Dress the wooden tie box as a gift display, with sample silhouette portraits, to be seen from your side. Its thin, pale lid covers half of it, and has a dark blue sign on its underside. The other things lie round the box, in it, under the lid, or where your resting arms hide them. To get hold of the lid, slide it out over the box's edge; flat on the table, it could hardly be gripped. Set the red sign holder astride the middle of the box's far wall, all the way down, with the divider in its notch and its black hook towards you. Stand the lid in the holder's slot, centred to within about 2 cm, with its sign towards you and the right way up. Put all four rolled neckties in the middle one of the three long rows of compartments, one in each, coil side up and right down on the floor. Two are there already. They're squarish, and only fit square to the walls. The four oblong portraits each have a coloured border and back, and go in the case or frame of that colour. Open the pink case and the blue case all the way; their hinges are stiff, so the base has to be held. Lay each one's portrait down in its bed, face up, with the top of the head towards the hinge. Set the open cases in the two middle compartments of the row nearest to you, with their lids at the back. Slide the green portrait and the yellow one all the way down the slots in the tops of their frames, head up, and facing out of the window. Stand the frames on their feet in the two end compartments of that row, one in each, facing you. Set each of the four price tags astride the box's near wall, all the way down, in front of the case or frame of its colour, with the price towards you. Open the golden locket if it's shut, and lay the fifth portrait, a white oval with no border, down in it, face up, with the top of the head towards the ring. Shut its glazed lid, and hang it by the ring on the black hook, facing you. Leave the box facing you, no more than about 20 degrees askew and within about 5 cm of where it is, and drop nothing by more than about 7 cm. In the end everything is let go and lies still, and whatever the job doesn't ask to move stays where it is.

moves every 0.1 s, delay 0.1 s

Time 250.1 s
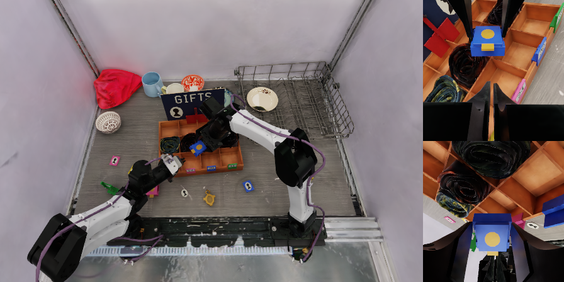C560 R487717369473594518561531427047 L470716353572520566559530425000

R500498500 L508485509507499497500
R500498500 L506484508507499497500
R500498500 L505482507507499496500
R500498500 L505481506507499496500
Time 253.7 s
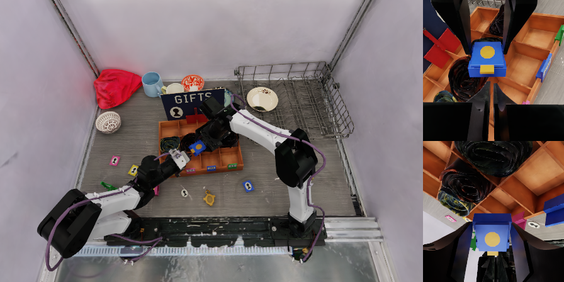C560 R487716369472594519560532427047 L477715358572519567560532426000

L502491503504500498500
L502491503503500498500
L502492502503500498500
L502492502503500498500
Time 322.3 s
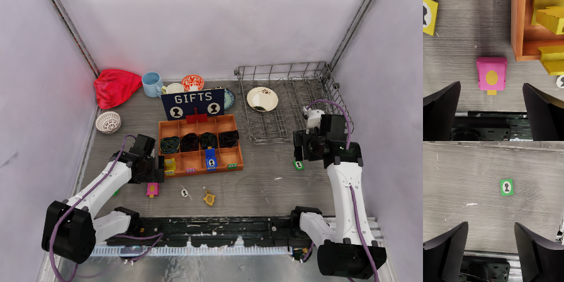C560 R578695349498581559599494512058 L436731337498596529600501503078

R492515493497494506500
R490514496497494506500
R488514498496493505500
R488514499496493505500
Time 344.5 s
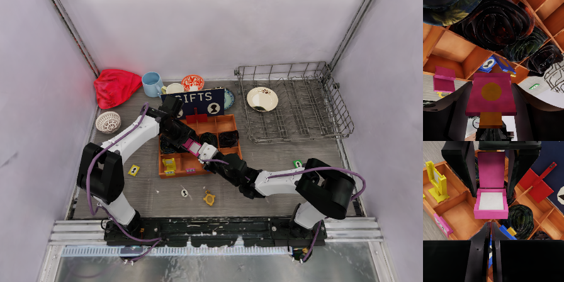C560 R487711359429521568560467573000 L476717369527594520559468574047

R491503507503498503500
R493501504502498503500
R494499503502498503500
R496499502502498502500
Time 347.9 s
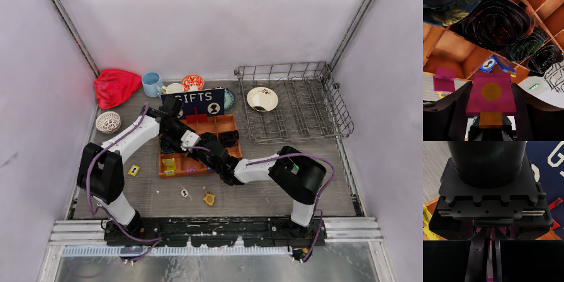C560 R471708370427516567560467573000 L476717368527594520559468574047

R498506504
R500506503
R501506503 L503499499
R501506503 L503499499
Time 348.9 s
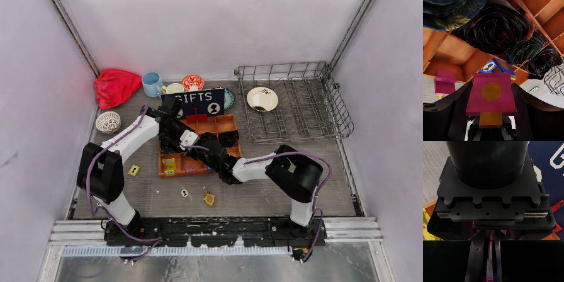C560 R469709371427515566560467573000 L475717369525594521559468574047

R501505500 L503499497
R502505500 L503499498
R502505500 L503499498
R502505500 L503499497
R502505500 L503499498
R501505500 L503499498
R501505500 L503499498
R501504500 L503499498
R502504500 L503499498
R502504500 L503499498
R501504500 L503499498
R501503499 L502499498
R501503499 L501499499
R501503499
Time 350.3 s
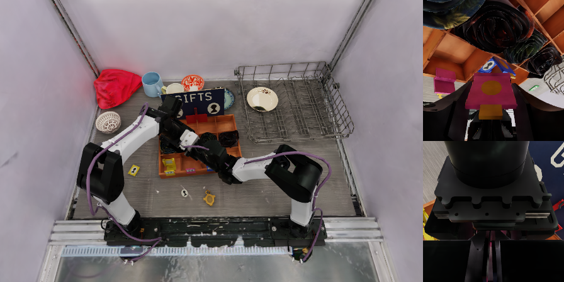C560 R470709371427516567560467573000 L476717369526594520559468574047

R501502499
hold
hold
L499500502
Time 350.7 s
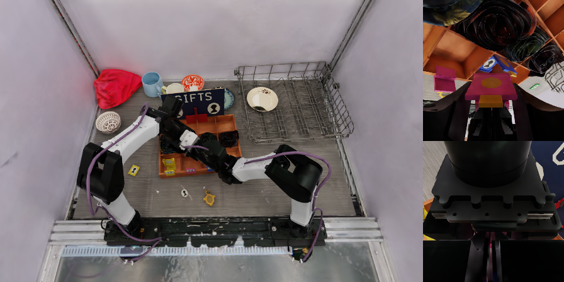C560 R470710371427517566559467573000 L476717368527594519559468574047

L499500503
L499499503
R508496491 L499500503
R517494482 L499500503
R527492472 L499499503
R533491468 L496500504
R529493473 L489502510502496504490
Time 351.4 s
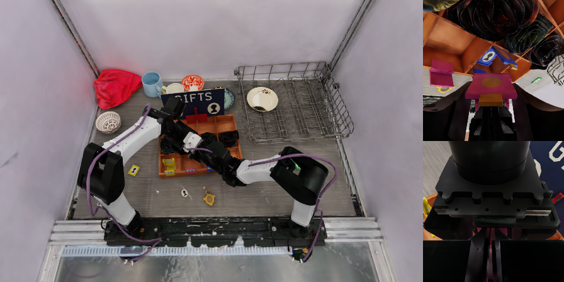C560 R473709369427516566559467573000 L479717366530594517561467572047

R524494477 L486502512503495505490
R520494479 L487502512503496505490
R519495480 L490503510503497504490
R517494481 L493503507502498503490
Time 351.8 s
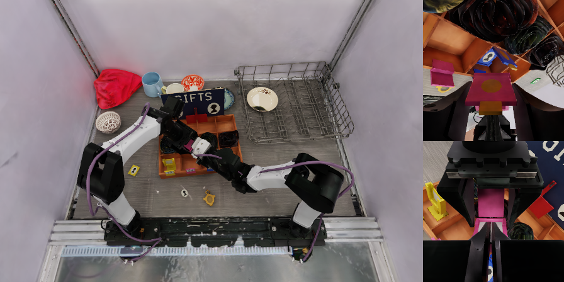C560 R480708363428517567560467573000 L479716366530594517560468573047

R514495484 L497502504
R512495485 L499502502
R510492485 L501502501
R505484487502499505500 L501503499
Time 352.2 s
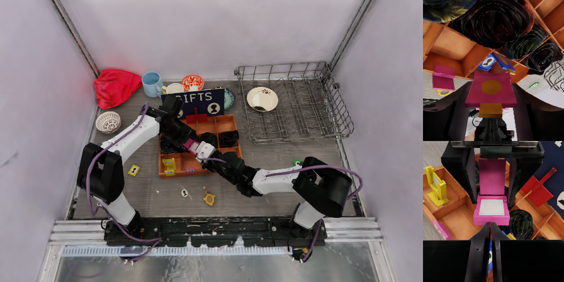C560 R486711359429521567559465573000 L477716368527594519559468574047

R502482491502499506500 L501503499
R501484494503499507500 L502502499
R501487495502499506500 L501502499
R501486495502499506500 L501502499
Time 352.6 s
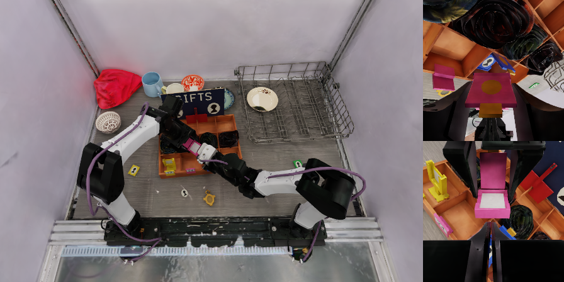C560 R487711358430522567559465573000 L477716368527594519559468574047

R499483496503499507500 L501502499
R498482495503499507500 L501502499
R498482495503499507500 L501502498
R498482496503499507500 L501502498
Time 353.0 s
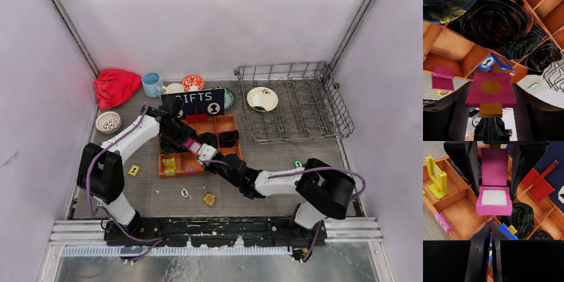C560 R487712358430523567559465573000 L477716369527594520559467574047

R498482496503499507500 L500502498
R497482497503499507500 L500502499
R497486497502499506500 L499502499
R497494498501499503500 L500502499
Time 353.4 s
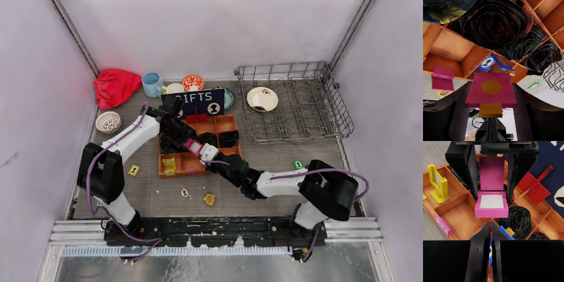C560 R488708358429518568560466572000 L477717369527594520559467574047

R499500499
R499503499
R500504499
R500504499
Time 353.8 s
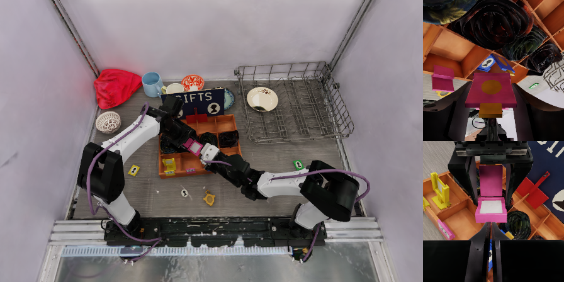C560 R487706357428515568561467572000 L477717369527594520559467574047

R500504500
R500503500
R500503500
R500503500
R500503500
R500503500
R496503503498500498500
R493504505497501496500
R491504507497501496500
R491500508498501497500
R491497508498501498500
R491496508498502498500
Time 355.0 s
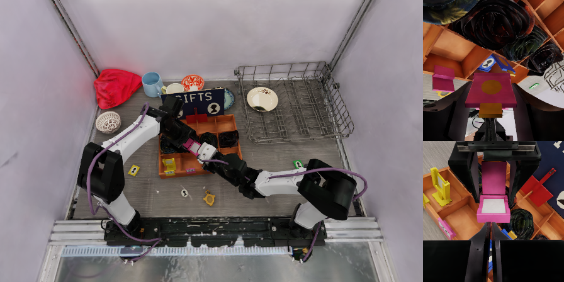C560 R486709358428520567559467573000 L477717369527594519559468574047

R489496510498502497500
R489497511498502497500
R492498509498502497500
R495498507
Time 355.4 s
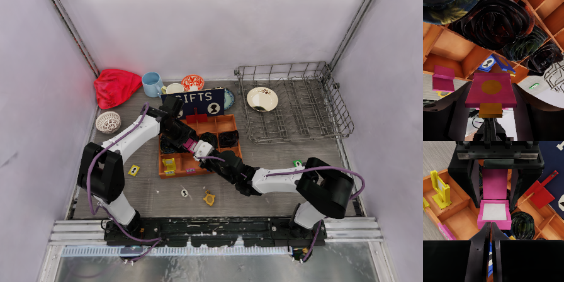C560 R483708359429523567559467574000 L477717369527594519559468574047

R497497505
R497496506
R497495506
R497493506
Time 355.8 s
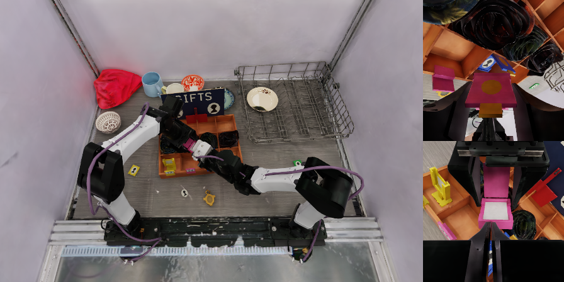C560 R483709359429525566558467574000 L477717369527594519559468574047

R497494506
R499497504
R501500503
R502502501
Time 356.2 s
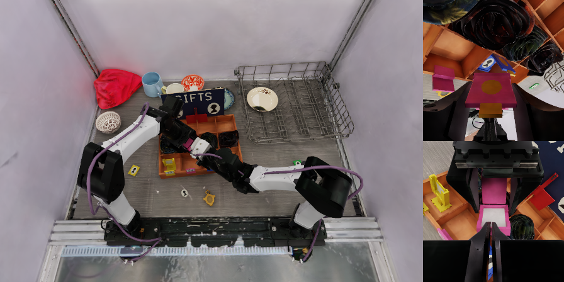C560 R482707360430524567559467574000 L477717369527594519559468574047

R502501501
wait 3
R497496499
R494491498
R490492503
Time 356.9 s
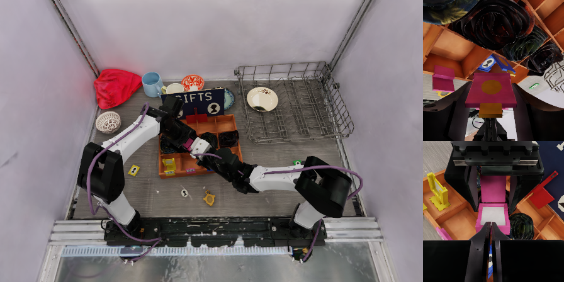C560 R482708361431525568559466573000 L477717369527594519559468574047

R485493508
R483497510
R483503511
R484504512
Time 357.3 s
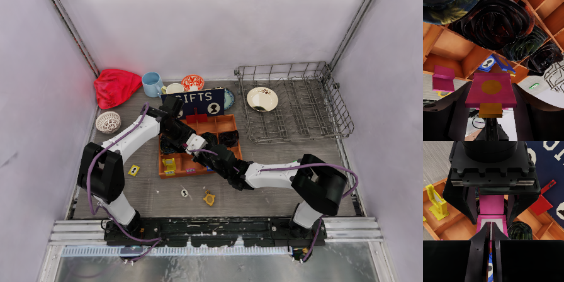C560 R478706363431524568560467573000 L477717369527594519559468574047

R484503512
R485504512
R487504512
R489503509
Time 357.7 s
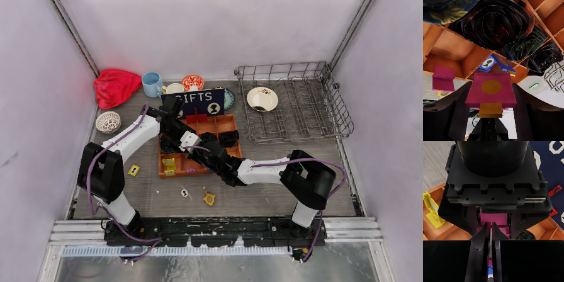C560 R474708367432525568560466572000 L477717369527594519559468574047

R490501507502497502500
R491500505502497502500
R491498505502497503500
R491496506502497503500
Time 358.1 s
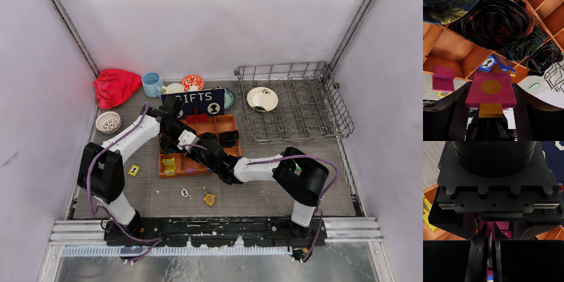C560 R472711369432527568560466573000 L477717369527594519559468574047

R490494507503497503500
R490494506503497503500
R491493504503497503500
R493492503503497503500 L501499498
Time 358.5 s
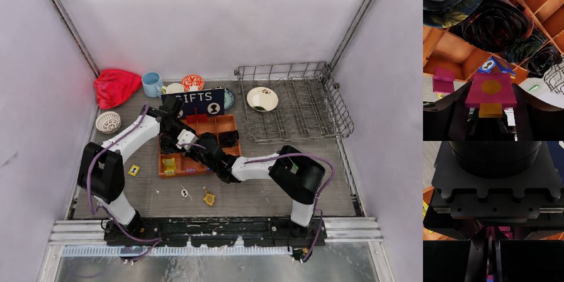C560 R471713371432528568560467573000 L476717369526594520559468574047

R494492502503497503500 L502498497
R494492502503498503500 L502498497
R494492502503498503500 L502498497
R495492502503498503500 L502498497
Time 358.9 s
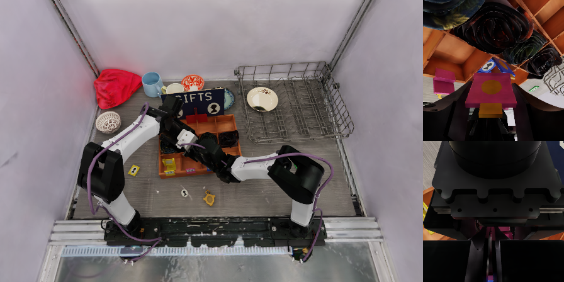C560 R471713371432527568560467573000 L476717369526594520559468574047

R496492502502498502500 L503499497
R497493502502498502500 L503499496
R498496501 L503499496
R499497501 L502499496
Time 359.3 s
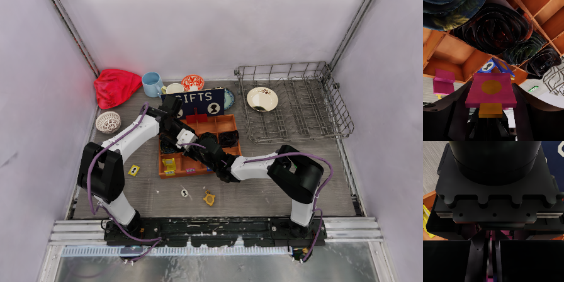C560 R470711371430524567559467574000 L476717370526594521559468574047

L502498497
L502498497
R501502500 L502498498
R501502500 L502498498
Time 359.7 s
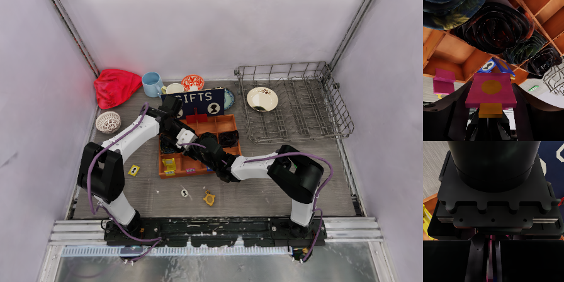C560 R469710371429523567559467574000 L476718369526594520559468574047

R501502500 L502498498
R501502500 L502498498
R501502500 L502498498
R501502500 L501498498
R501502500 L501498498
R501502500 L501499498
R501502500 L501498498
R510499489 L502498499
R520495479 L502498499
R530492469 L502498499
R539489463 L499499501
R533488467 L492500510504497503490
R536491472498502498500 L489500514505496504490
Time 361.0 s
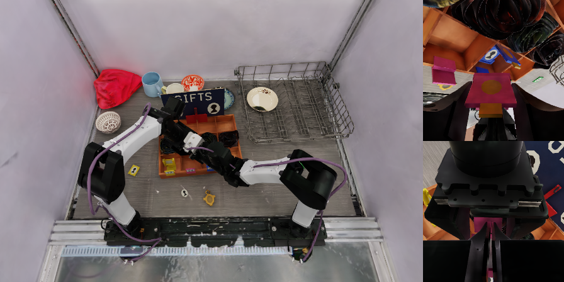C560 R477707366429522567559466573000 L479717365531594514561469573047

R541497478496504496500 L490500514506497504490
R549504480495505494500 L491500513505497503490
R551509493493508492500 L493499512505497502490
R551513506491509491500 L496499509504498501490
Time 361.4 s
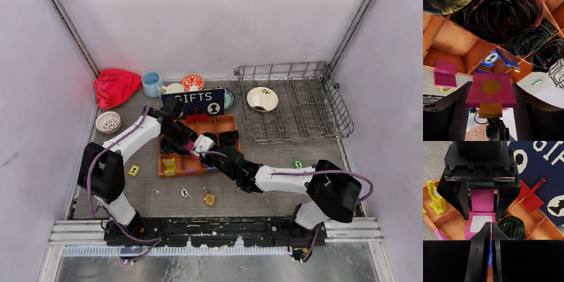C560 R486701360430521568560466572000 L478717366528595516560469574047

R551519517489511489500 L499499505
R539523511489508490500
R535519506489506491500 L500502498501504503490
R535512505489506493500 L500503496502508506490
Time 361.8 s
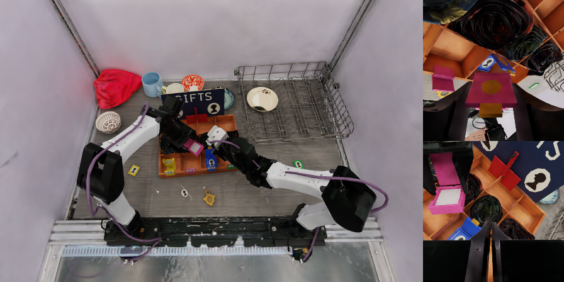C560 R500703367441530575567465566000 L477717369527594520559467574047

R541505509489507494500 L500504494503512509490
R533500507492506496500 L500503494502511508490
R533500503491506496500 L501502493502513509490
R535504500490506496500 L501501492502514509490
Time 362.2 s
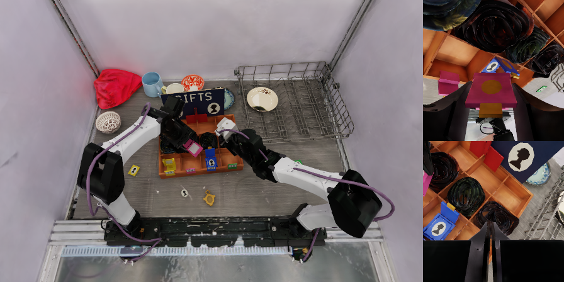C560 R511704372449538577570466563000 L476717369524595522565468569047

R542504501488508495500 L500502492502516511490
R535502500490507497500 L500503492501513509490
R534501495489506497500 L500504492500513510490
R536503492488506498500 L499505492500514511490
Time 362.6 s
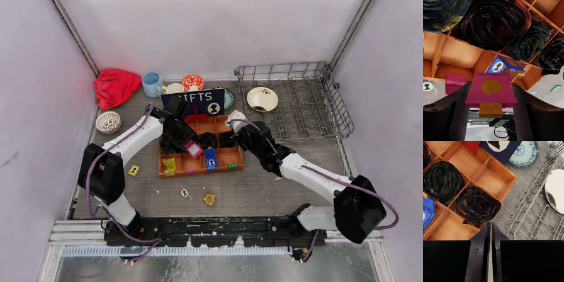C560 R523704376459546579575468558000 L476717368519595524575470559047

R544504491487508498500 L499504491501515512490
R536502491489507498500 L499506492500513510490
R533503486489506499500 L498507492499513511490
R534503483487506499500 L497507493499514512490
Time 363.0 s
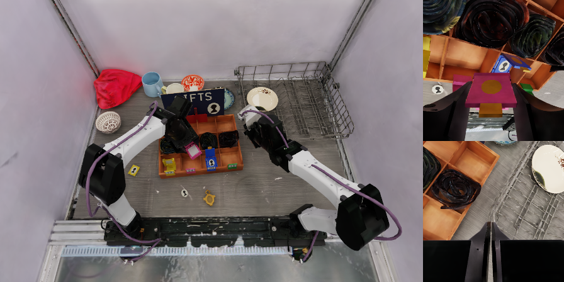C560 R535703377467553578579471553000 L476716366515596526583474550047

R541503481486508500500 L498506493500515513490
R534501483488507500500 L499507493499513511490
R532502477488507501500 L497509492498513512490
R532504472486507501500 L496509493498514513490
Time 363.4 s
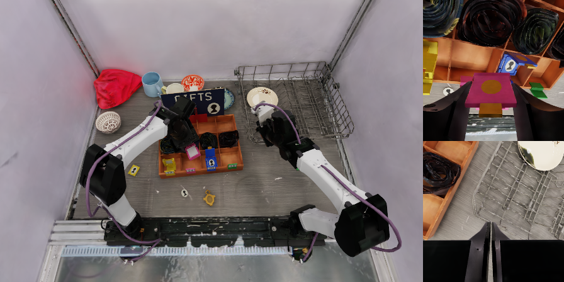C560 R547702376475560576584474548000 L475715366511596527589479539047

R538503469485509502500 L496508494499515514490
R530501474488508502500 L498508494499513512490
R526501469487508503500 L497508494499513512490
R525503464486508504500 L496508494499514513490
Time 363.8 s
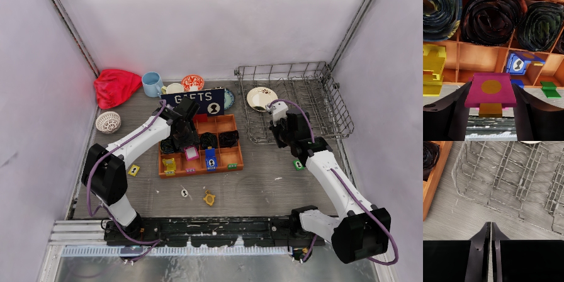C560 R558701372482565574589478541000 L475715365506596529594485530047

R531503459484510505500 L496508494499515515490
R524502466487508504500 L497508495498512512490
R517502463487507505500 L497513496498510511490
R512504462487506505500 L496517496498508510490
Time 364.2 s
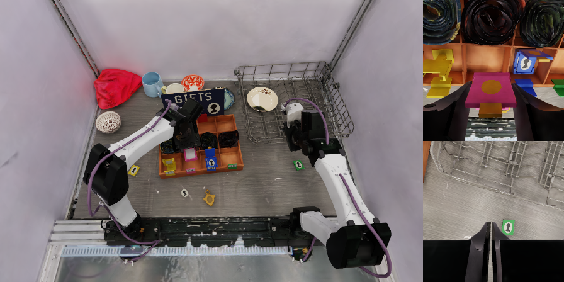C560 R569700365489572569594484532000 L474716364502595531598492518047

R513503460487507506500 L497520496498508509490
R513501463488508505500 L498522495497507509490
R505502469490505505500 L498522495497506508490
R501504472491503505500 L497525495496504507490
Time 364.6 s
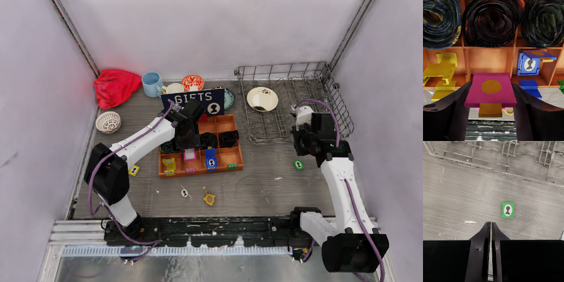C560 R574699359491576565596489526000 L474716364500595532599496513047

R500505473492503505500 L497526495496504506490
R500503475493503505500 L497526495496503505490
R499502477493503505500 L498526495496503505490
R498502478493502504500 L498525495496502505490
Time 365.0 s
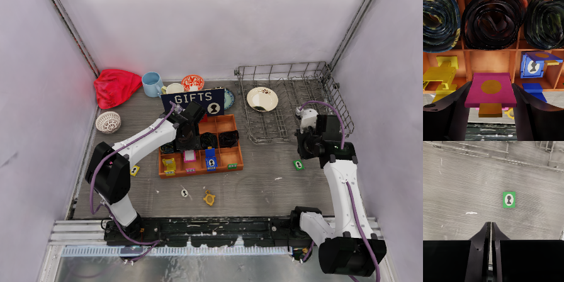C560 R576699354492579561597492522000 L474719364499595532599497511047

R498502479494502504500 L498524495496502505490
R498503478494502504500 L498524495496502505490
R497502480495502504500 L498523495496502505490
R496502483495501504500 L498520494496502505490
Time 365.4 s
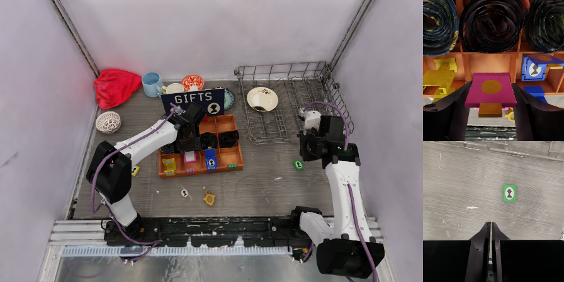C560 R578698351493580559598495519000 L474722365499595532599498511047

R494502486496500503500 L497518494496502505490
R494503488496500503500 L497517493496502505490
R494504488496500503500 L497517493496502505490
R494504489496500503500 L497517493496502505490
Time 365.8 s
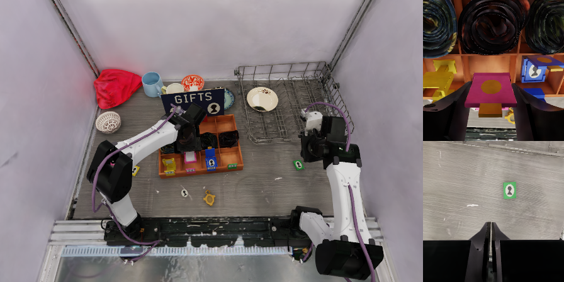C560 R578698350493581558598496518000 L474723365499595532599498511047

R495503490497500502500 L497515494497502504490
R496502493 L498509495498501503490
R498502496 L499502498
R498502498
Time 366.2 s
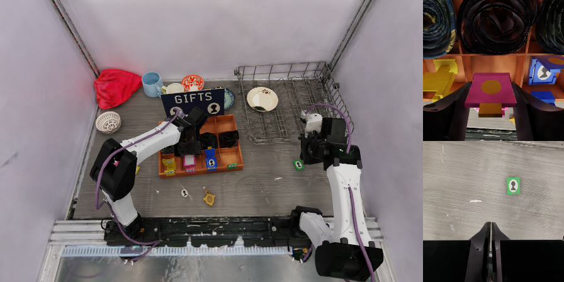C560 R577698348492582557598498517000 L473727363495596529600502510047

R499502500 L501498501
R499502500
hold
hold
hold
